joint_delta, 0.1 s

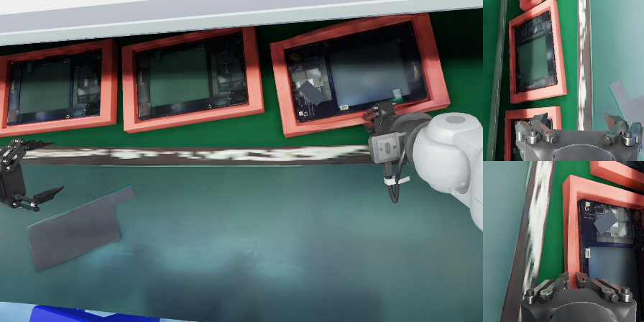R joints 24 38 -102 83 24 -4 -15, 562 -241 21, 40 30 -87, 88 15 46, 12. L joints 65 -14 -21 -112 6 14 51, 439 341 172, 44 -26 -86, -89 0 -45, 89. Camera 315 -184 853, 19 22 -96, 4 -97 -22

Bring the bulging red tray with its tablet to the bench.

R506495500508499496497488
